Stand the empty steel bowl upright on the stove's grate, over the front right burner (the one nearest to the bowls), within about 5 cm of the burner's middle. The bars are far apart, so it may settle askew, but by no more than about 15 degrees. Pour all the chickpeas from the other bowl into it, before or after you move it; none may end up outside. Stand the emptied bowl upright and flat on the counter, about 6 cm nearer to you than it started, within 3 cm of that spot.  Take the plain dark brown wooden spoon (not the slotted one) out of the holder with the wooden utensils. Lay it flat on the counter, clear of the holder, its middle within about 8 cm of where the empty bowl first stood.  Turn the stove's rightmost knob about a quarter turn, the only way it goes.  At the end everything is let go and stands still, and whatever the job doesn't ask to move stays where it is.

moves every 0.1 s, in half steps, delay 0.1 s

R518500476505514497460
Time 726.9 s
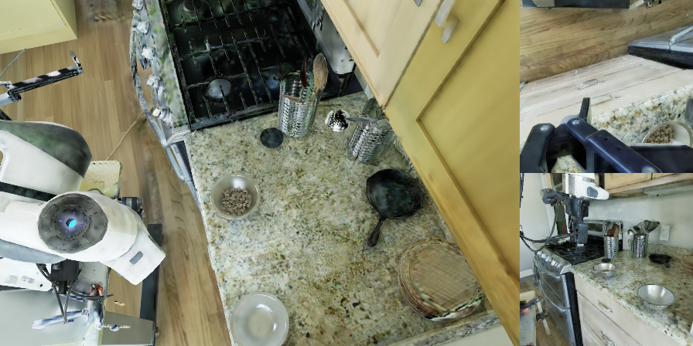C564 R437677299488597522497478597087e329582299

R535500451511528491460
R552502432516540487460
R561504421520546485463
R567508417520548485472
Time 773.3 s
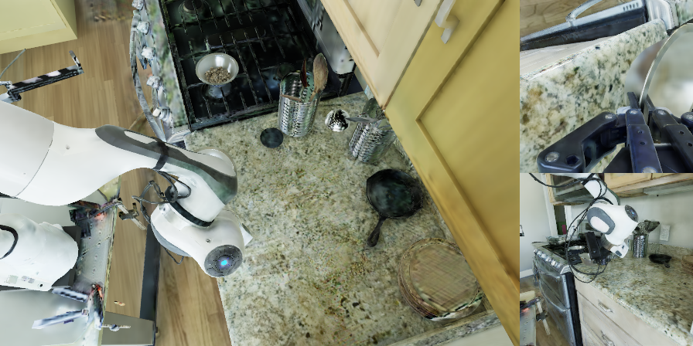C564 R468710340481570568506431572007e390585306

R523538420496484468493
R520534436496486476493
R517542449495488481493
R518550463496490483493
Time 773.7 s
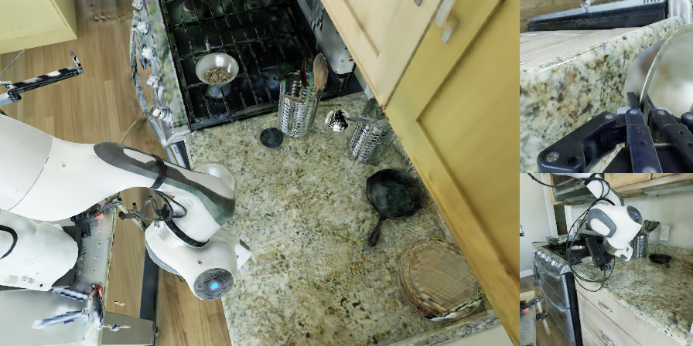C564 R470712331486572568496431572007e390586304

R519554469496490486493
R519548477496490489493
R520544483498492490493
R522540487499494492493
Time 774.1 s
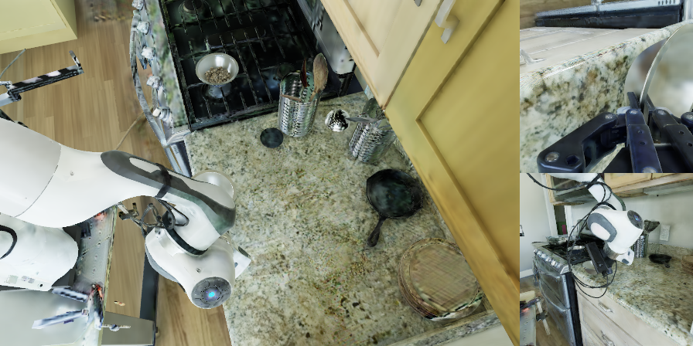C564 R469717327487573567491432573007e392587303

R523538491499496492493
R525536492499496492493
R525536492499496492493
R526536493499496492493
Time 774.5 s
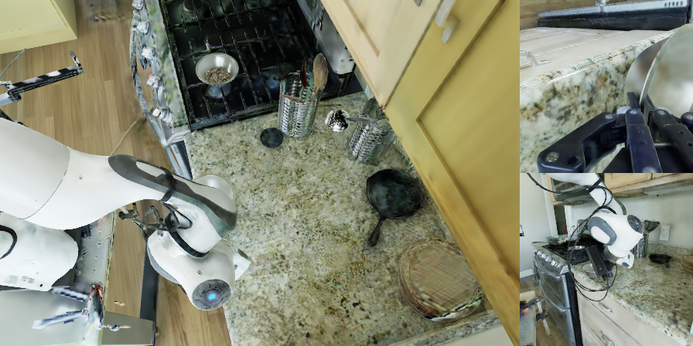C564 R469720327487574566491433573007e394588303

R526534493501496493493
R528528495501496493493
R528524495501496493493
R531518494499498492493
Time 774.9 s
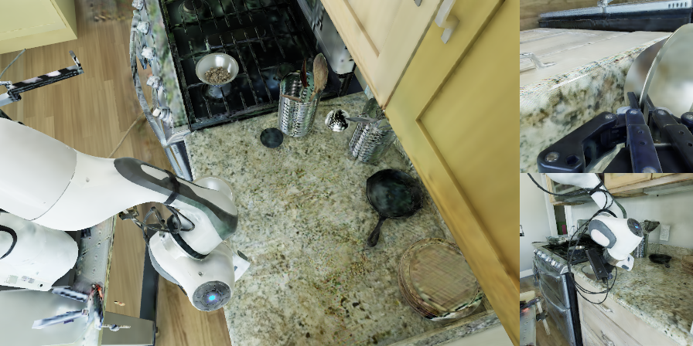C564 R468723327486574566491432573007e395588304

R531516494499498492493
R531516494499498492493
R528514495499496492493
R524514496500496494493
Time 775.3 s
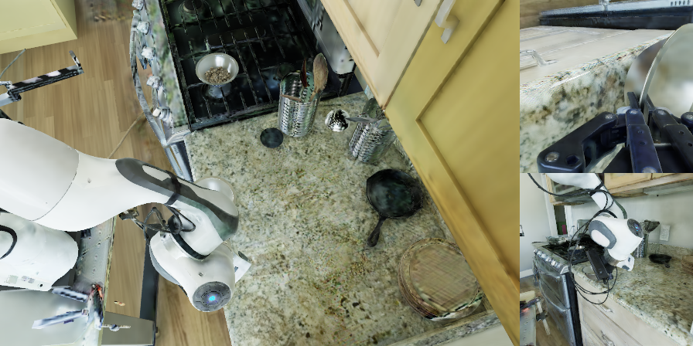C564 R469723326487574566490433573007e396589304

R517512499
R510508501
R504504501
hold
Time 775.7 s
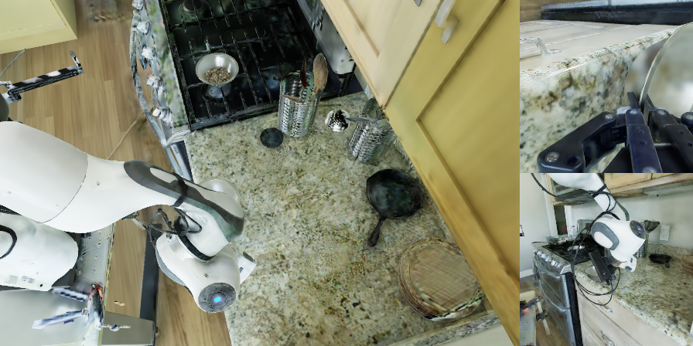C564 R472725326488574566487433573007e398590303

hold
R496500499
R496500499
R496500499
R496500499
R496500499
R496500499
R496500499
R496500499
R496500499
R496500499
R496500499
R496500499
R496500499
R496500499500500500531
R496500499500500500531
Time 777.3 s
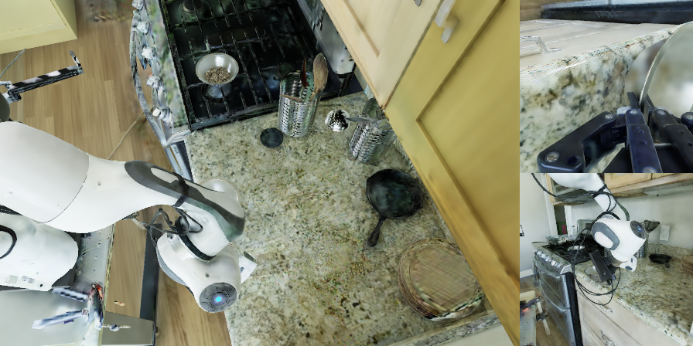C564 R473725326488574566487433573007e398590303

R496500499500500500529
R500498500500500500521
R504496498500500500511
R506496500
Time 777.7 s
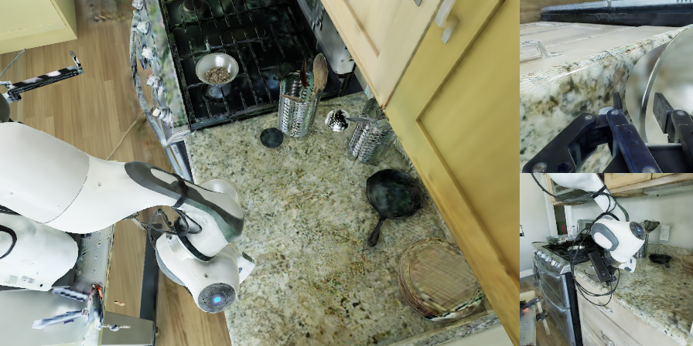C564 R471726326488574566488433573036e398590303

R506496500
R506496500
R506496500
R506496500
R503496500
hold
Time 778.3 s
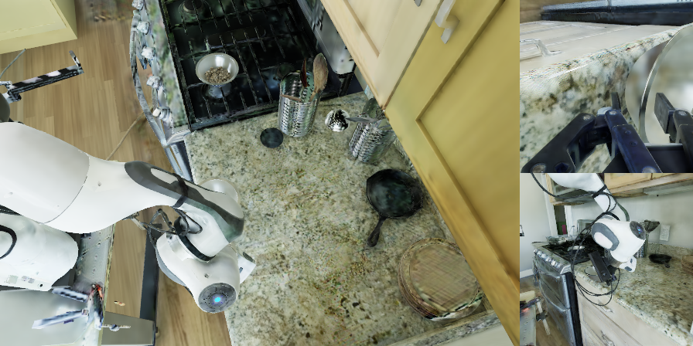C564 R472725326488574566487433573037e398590303

hold
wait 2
R504468480500500500508
R509436458500502500508
R526406478501510498506
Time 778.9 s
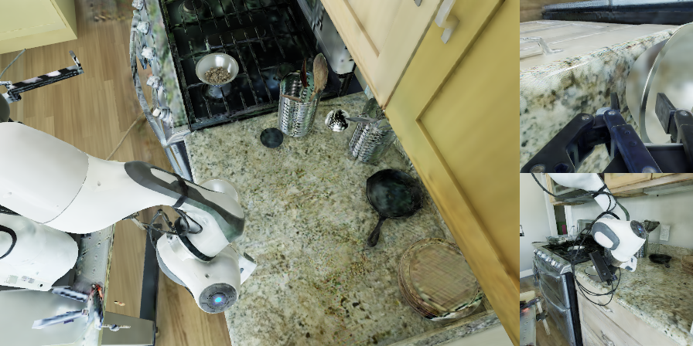C564 R473724325488575565487434574042e398590303

R540386508501518496500
R552386556502526494500
R556394592502530494500
R561404617501534493500
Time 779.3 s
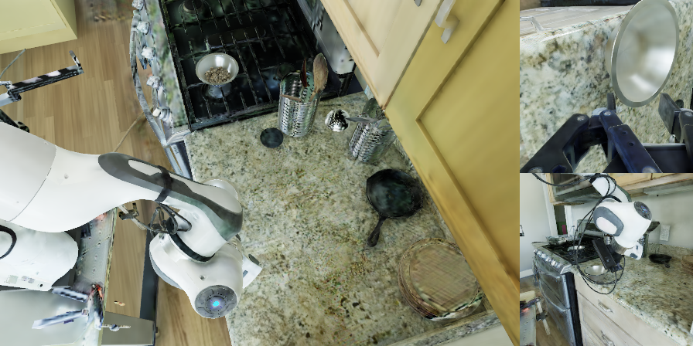C564 R480710324496575566493434575045e391586303

R565414625499538492500
R562418625499540492500
R558418621501540490500
R551418616502540491500
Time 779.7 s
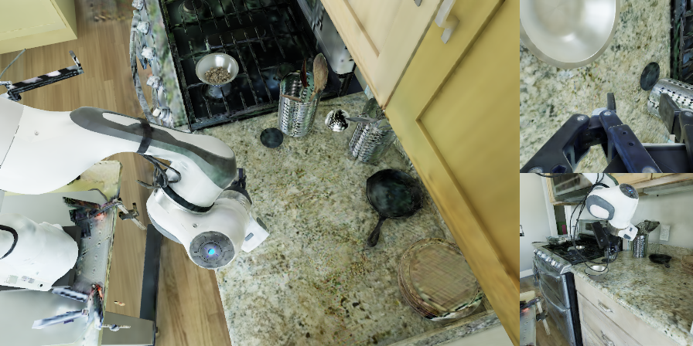C564 R491695341510576565503435576045e383583306

R548416614502540491500
R548416614502540491500
R549414616502540491500
R549412619502540491500
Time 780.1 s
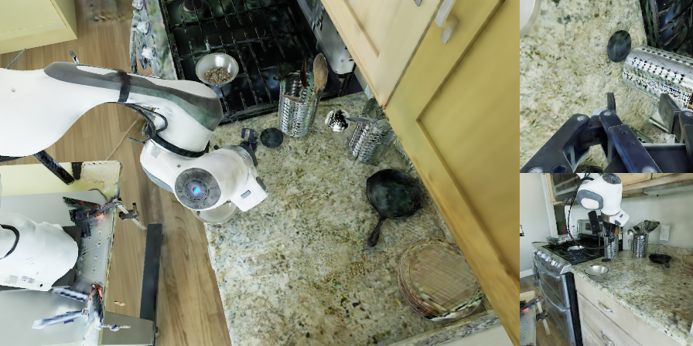C564 R499682358526575561514435575045e377581309

R547414618504538493500
R549416616501538493500
R548418614500536494500
R537448581501526496500
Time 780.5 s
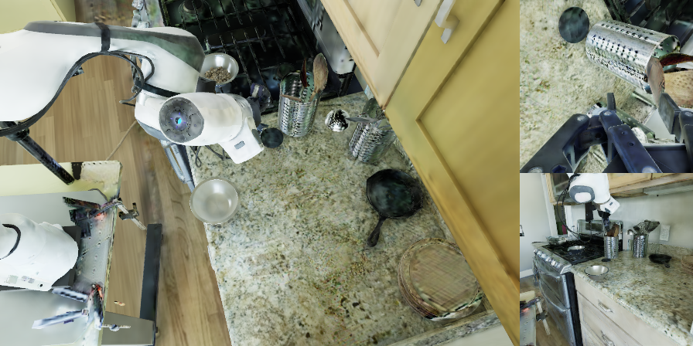C564 R506667375540574555525434571045e375581313

R526478550501516498500
R519508518500508500500
R519520503
R514520502
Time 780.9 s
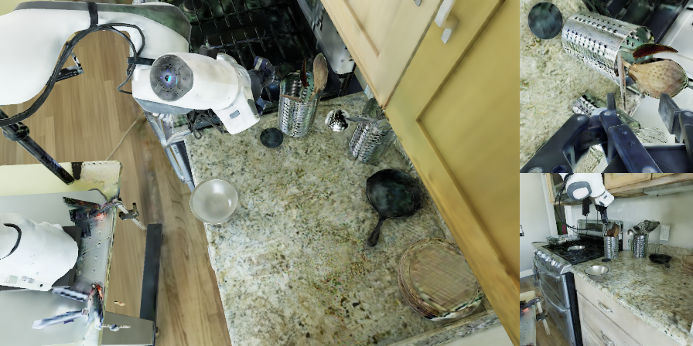C564 R508661383546572552529433568045e375581314

R513518503
R510514503
R507508504
R503502505
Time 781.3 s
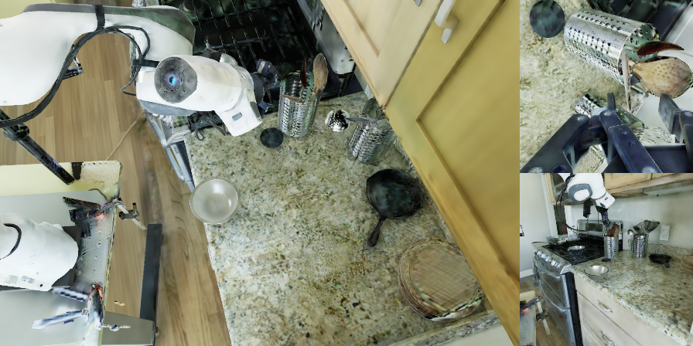C564 R510663383546573551530434568045e376581315

R500498503
R497496503
R496498502
R496498502
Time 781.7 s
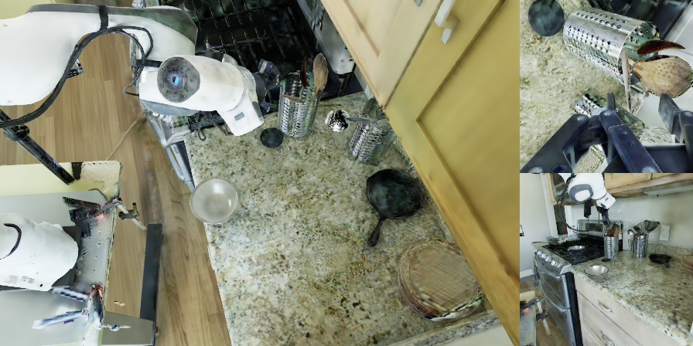C564 R511663383546573551530434568045e377582315

R496500502
hold
hold
hold
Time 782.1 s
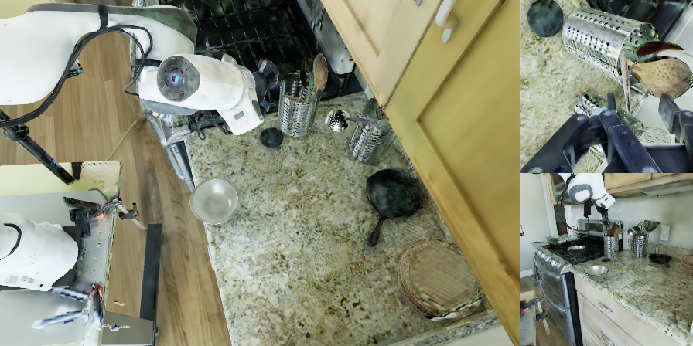C564 R510663384546573551530434568045e378582316

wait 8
R512520510500498497500
R525542523500494494500
R536558535500494494500
R545568546500494494500
R543550539501494496500
R546540541501496496500
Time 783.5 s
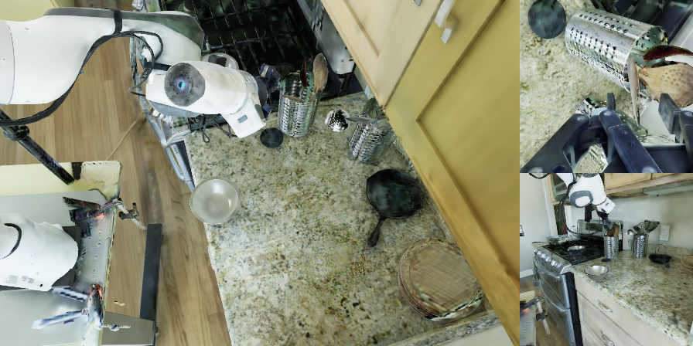C564 R512670386546573550529434570045e382583318

R543532539501496496500
R542528538504496495500
R533520533504496495500
R532518530503496497500
